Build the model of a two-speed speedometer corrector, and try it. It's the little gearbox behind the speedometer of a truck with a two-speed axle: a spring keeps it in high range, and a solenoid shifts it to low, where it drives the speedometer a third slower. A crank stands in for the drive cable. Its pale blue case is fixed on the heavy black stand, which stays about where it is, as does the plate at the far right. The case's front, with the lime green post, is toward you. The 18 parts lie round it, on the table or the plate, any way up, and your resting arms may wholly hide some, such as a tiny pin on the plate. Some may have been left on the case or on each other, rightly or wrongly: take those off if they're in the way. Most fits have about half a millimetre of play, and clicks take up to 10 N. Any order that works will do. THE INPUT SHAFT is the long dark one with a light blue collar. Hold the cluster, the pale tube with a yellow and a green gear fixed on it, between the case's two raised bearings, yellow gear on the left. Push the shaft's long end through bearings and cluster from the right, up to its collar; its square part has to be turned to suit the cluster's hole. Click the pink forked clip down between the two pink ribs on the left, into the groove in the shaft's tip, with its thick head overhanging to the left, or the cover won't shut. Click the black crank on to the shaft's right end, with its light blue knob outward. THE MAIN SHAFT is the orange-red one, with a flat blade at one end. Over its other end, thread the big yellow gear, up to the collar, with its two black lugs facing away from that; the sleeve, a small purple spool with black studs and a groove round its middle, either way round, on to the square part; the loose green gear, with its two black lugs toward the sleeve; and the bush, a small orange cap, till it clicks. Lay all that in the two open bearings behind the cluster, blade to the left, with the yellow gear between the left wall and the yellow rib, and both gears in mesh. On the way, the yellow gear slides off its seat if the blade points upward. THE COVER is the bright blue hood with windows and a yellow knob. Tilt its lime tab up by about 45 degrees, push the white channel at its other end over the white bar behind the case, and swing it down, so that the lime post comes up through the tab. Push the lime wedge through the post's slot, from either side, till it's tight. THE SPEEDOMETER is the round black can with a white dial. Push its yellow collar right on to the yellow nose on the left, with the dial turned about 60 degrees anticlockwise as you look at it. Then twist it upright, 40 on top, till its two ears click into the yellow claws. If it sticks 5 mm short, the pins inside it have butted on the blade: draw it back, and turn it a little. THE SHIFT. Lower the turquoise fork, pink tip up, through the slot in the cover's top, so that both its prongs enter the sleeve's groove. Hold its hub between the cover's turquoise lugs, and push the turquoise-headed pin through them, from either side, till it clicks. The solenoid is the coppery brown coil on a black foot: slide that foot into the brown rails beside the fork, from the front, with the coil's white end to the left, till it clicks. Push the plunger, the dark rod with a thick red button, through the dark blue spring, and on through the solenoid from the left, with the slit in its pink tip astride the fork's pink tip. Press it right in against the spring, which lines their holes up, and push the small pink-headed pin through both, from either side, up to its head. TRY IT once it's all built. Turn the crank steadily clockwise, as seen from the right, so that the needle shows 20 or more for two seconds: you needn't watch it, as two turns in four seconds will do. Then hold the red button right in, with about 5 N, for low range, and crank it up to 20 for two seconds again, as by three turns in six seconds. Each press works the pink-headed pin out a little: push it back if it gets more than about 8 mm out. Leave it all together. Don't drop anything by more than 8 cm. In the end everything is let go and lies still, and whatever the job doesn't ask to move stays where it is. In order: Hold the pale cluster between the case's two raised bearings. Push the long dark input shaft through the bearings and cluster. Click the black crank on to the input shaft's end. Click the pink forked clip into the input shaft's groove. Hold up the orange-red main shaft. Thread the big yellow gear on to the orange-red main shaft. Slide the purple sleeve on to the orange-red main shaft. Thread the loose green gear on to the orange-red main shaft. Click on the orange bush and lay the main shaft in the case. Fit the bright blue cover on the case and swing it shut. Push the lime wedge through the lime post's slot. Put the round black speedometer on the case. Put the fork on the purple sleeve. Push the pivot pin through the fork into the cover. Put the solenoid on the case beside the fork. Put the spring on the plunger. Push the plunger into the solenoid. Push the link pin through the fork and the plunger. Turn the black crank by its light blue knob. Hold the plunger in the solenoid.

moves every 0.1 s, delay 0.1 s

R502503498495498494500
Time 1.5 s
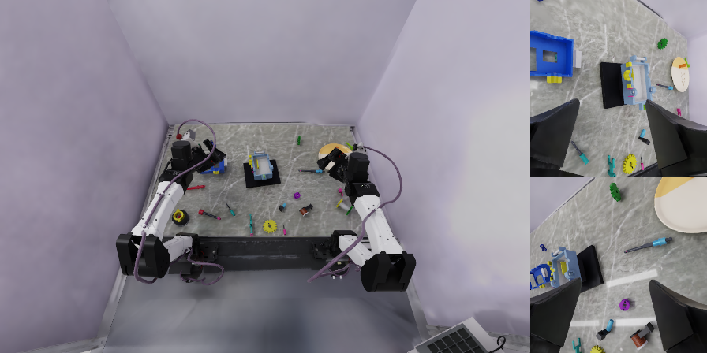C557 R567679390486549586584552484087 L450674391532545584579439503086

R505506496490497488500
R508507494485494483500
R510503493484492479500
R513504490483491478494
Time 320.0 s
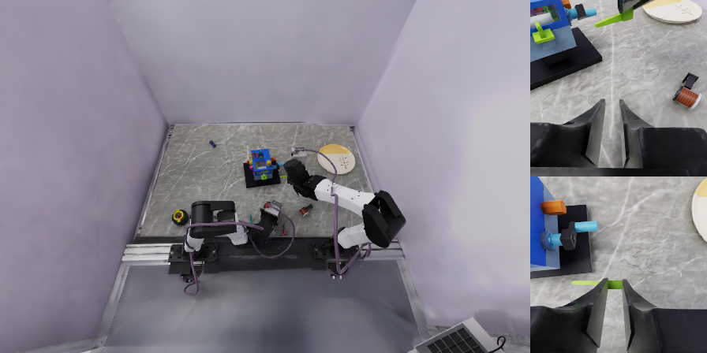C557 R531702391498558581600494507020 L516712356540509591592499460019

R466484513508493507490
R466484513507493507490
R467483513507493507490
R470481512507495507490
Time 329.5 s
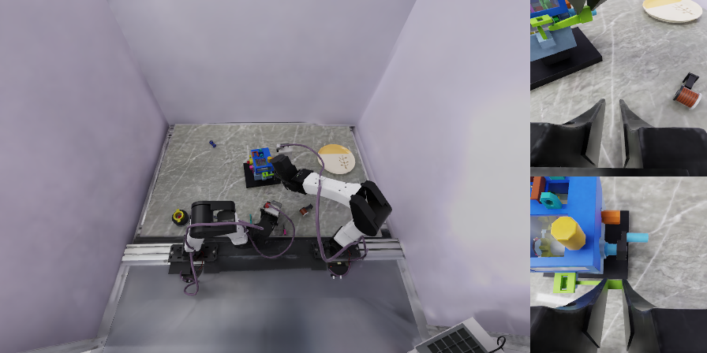C557 R515700393485561578598500518019 L516712356540509591592499460019

R499493504494499501490
R498491505494499502490
R497494502494499502490
R493498499496499502490
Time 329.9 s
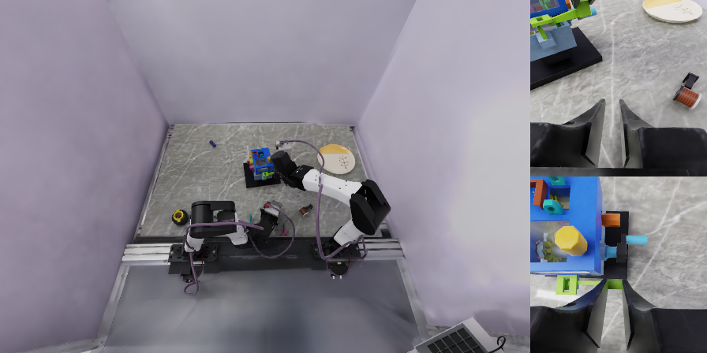C557 R515698395486564575598500518019 L516712356540509591592499460019

R490499498497499502490
R490498498499499503490
R492497500499500503490
R493498499499500504490
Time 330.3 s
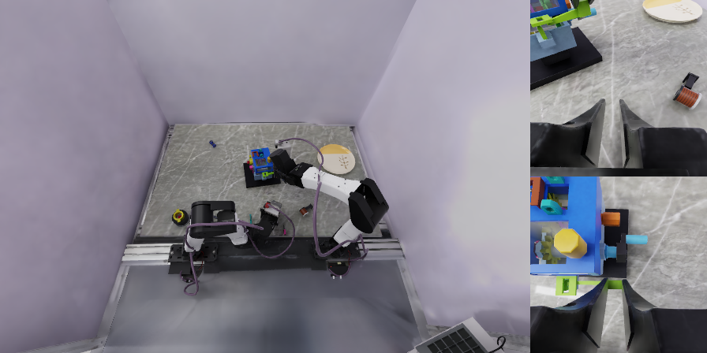C557 R515698395487565574598499519019 L516712356540509591592499460019

R493498499499500504490
R493497499499500504490
R493497499500500504490
R494497499500500503490
R495498499
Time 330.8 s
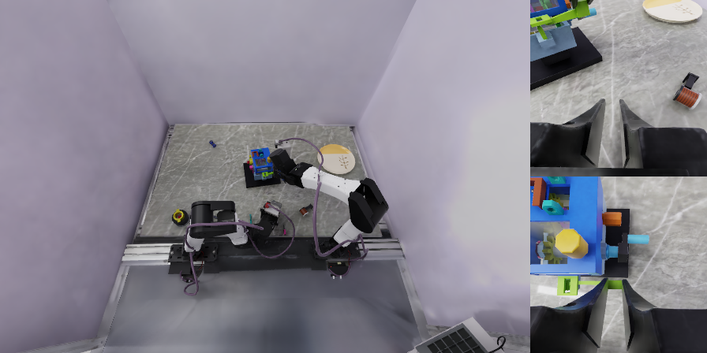C557 R514698394486566574598501518019 L516712356540509591592499460019

R497497500
R498497501
R499497502
R499498502
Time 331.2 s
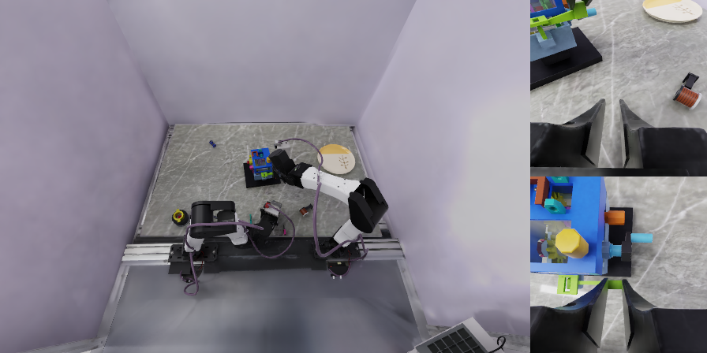C557 R513698394485566574598502518019 L516712356540509591592499460019

R500498501
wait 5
R498498501
R496497502
R496497502
R496498501
R497499501
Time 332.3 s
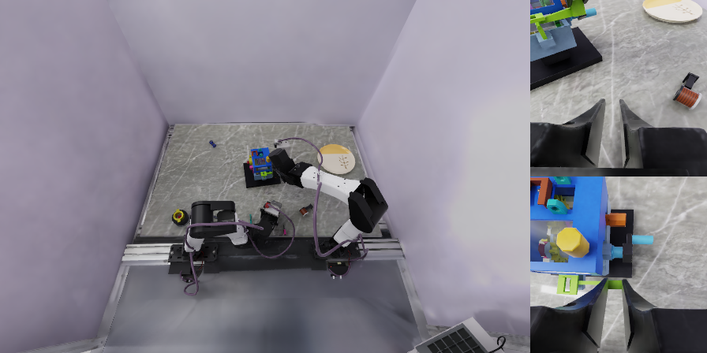C557 R513697394485566574598502518019 L516712356540509591592499460019

R497500501
R497499501
R497499501
R497500500
R497500500
R497500500
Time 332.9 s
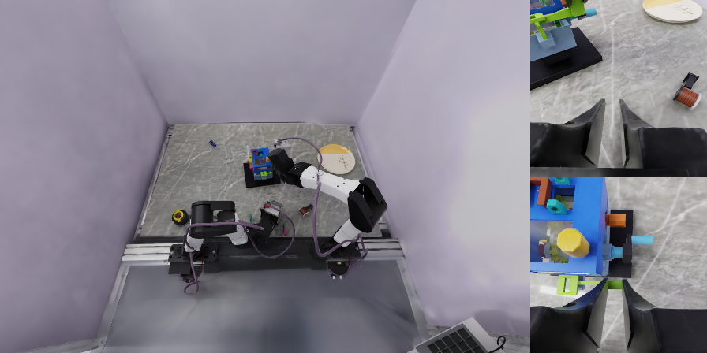C557 R513697394486565574598501518019 L516712356540509591592499460019

R498500500
R497500500
R498500500
R498500500
R498500500
R498500500
R498500500
R498500500
R498500500
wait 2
R500499502
R502499502
R503498503
R504498503
R504498503
R503498503
R503498502
R503498502
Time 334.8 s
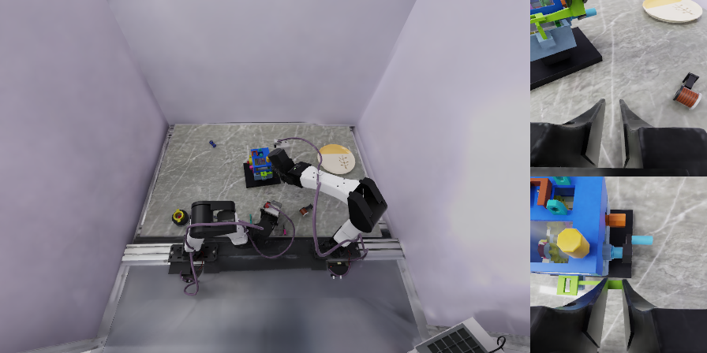C557 R513697395486566574598501518019 L516712356540509591592499460019

R502498502
R501498501
R501498501
R502498500
